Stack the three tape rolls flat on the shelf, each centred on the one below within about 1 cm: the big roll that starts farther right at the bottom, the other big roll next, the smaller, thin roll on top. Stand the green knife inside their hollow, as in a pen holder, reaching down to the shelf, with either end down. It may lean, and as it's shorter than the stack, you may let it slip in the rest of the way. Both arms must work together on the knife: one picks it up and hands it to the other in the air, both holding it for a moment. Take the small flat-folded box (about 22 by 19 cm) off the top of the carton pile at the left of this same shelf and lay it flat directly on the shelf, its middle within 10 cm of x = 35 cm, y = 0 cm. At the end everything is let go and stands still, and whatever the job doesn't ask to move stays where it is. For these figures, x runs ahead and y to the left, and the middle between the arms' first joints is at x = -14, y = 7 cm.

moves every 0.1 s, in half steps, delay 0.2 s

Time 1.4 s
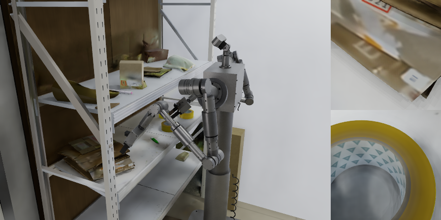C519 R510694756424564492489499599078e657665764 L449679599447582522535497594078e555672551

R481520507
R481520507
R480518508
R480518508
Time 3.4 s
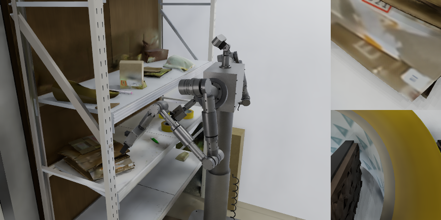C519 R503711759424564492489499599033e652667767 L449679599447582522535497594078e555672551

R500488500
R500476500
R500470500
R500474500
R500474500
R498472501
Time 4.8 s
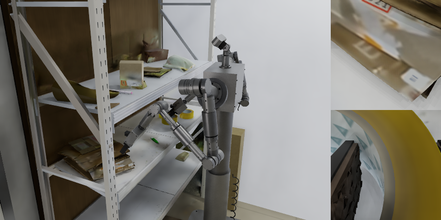C519 R504696759424565492488498599033e650668766 L449679599447582522535497594078e555672551

hold
hold
R499498507e498502494
R497494529500504500490e495502487
R498492559499508498490e489504478
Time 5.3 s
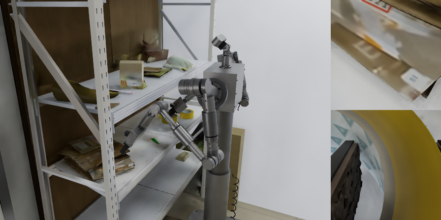C519 R503695760424565492488498599033e649669766 L449679599447582522535497594078e555672551

R502492585501510497490e485506467
R510492606501510497490e484506459
R524492618499512498490e481504454
R539494624497514499490e480504450
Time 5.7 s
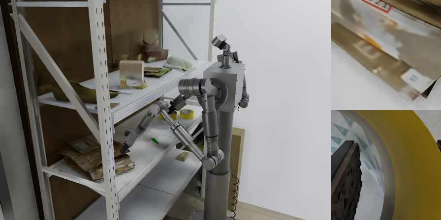C519 R504694774425566497493497600033e647670761 L449679599447582522535497594078e555672551

R555498625496512500490e476502447
R569502619496512501490e475502448
R580506608496512501490e478498451
R589510593496510501490e478498455
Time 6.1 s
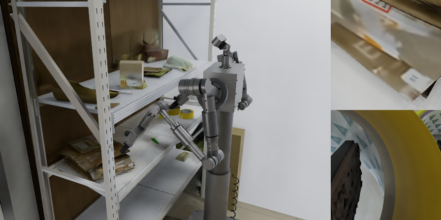C519 R513692800425566502501498600033e642670751 L449679599447582522535497594078e555672551

R592510579497510503490e479496459
R587510562499508503490e483496464
R576510545499506503490e486496471
R557506529499506503490e491496478
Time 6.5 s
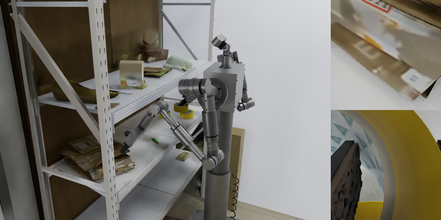C519 R532694819425566507507498600033e638670742 L449679599447582522535497594078e555672551

R534504514e495498487
R512502504e498500494
hold
hold
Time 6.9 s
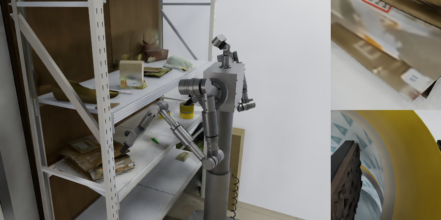C519 R542695825424565509511499599033e637669738 L449679599447582522535497594078e555672551

hold
hold
hold
hold
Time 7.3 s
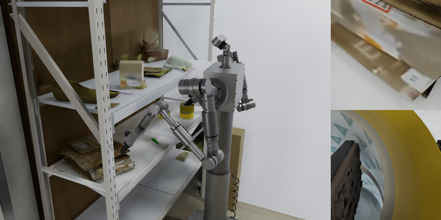C519 R542696824424565509510499599033e636669738 L449679599447582522535497594078e555672551

R500508500
R500516500
R500518500
R500516500e526494507
R500510500500500500528e525494509
R503504501500500500528
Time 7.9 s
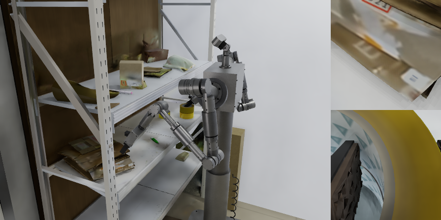C519 R542698824424565508510499599033e637669737 L449680599447582522535497594078e555672551

R503502501500500500514
hold
hold
hold
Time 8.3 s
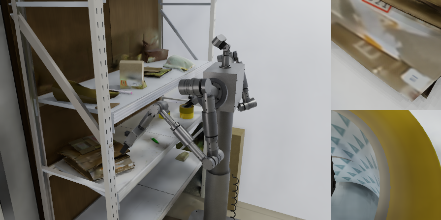C519 R542699824424564508511500599060e639668738 L449680599447582522535497594078e555672551

R500488500
R500476500
R500472500
R502472499e525496520
R503470501e529496523
R503482501
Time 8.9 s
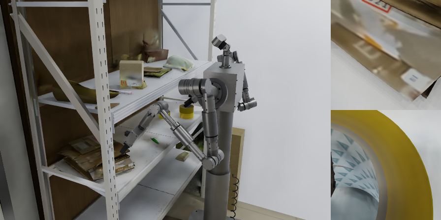C519 R542694824424564508511500599060e640668739 L449680599447582522535497594078e555672551

R504484500
R508478499
R511472500
R511472500e520494513
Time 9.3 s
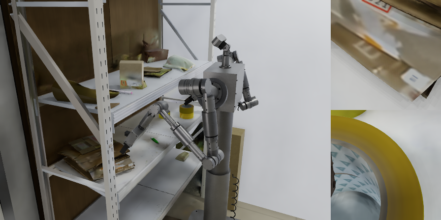C519 R543690824424564508511500599060e644668742 L449680599447582522535497594078e555672551

R510474498e521494515
R508484499
R503494501
hold
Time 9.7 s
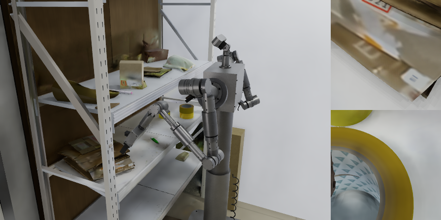C519 R545684824424564509511500599060e647667744 L449680599447582522535497594078e555672551

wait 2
R487502499e500502511
R446506500499498503500e499508539
R400512499497496503500e497512577
R370518494497494503500e492514609
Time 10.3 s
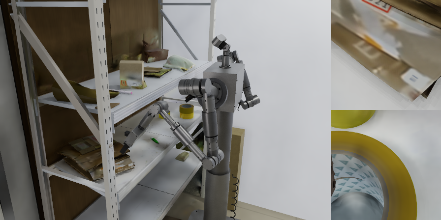C519 R542684823423564508511500599060e647667748 L449680599447582522535497594078e555672551

R359524488498492501500e485508624
R368532484501494497500e481500629
R388534485507494497500e482492617
R420532489507496497500e484488593
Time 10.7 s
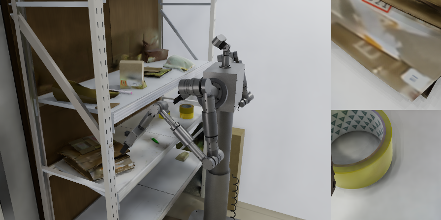C519 R516689822422563504508504600060e645669767 L449680599447582522535497594078e555672551

R455520496506498498500e488490556
R483506500e494496524
hold
hold
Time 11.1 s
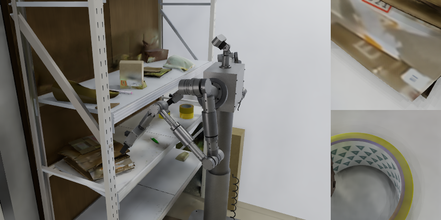C519 R502694820423564504506500600060e642668784 L449680599447582522535497594078e555672551

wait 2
R493510503
R487520505
R484522504
R483522505
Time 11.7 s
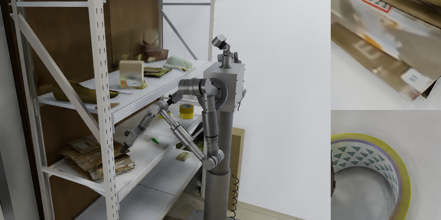C519 R501696820423564505506500600060e641668785 L449680599447582522535497594078e555672551

R483522505
R483524505
R488516503
R494518500
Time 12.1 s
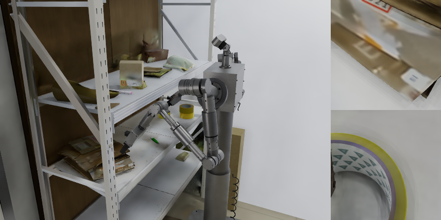C519 R497700822423564505506499600060e639669785 L449680599447582522535497594078e555672551

R498524501
R500528500
R500528500
R500528500
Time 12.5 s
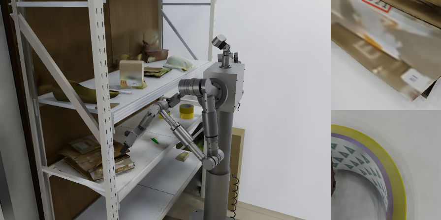C519 R496705822424564505506499600060e638669785 L449680599447582522535497594078e555672551

R499528498
R499516498500500500460
R500504500500500500460
R500498500500500500469
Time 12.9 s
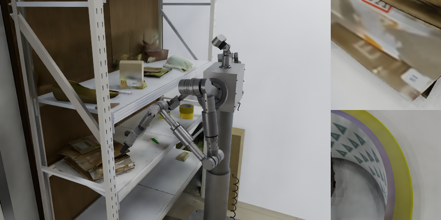C519 R496710822424564505506499600051e638669783 L449680599447582522535497594078e555672551

R500500500500500500486
R500500500500500500493
R500500500500500500493
R500500500500500500493
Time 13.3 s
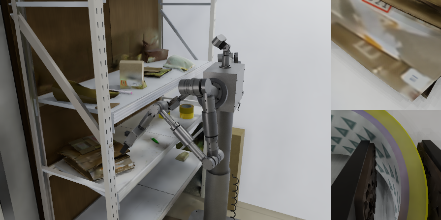C519 R496711822424564505505499600018e638670783 L449680599447582522535497594078e555672551

R500488500
R500476500
R500472500
R500472500
R500470500
